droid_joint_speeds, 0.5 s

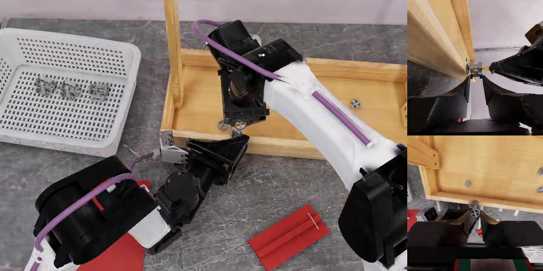R joints 33 123 115 -61 12 26, 402 -60 125, 40 3 -92, 10 -100 1, 24. L joints -48 131 46 83 -22 -89, 371 -63 74, 90 -44 -3, 2 -3 100, 31. Camera -23 -3 841, 47 2 -88, 3 -100 0

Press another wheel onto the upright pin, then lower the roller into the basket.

[0.00, -0.01, -0.14, 0.14, 0.00, -0.01, 1.00, 0.00, 0.00, 0.00, 0.00, 0.00, 0.00, 1.00]
